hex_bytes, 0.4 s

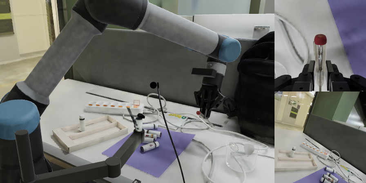R 257 408 918, -25 89 -37, -63 14 76, 13. Camera 566, 0 33 94, 100 0 0

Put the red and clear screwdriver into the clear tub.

85E34F8006DF8757DBFEF
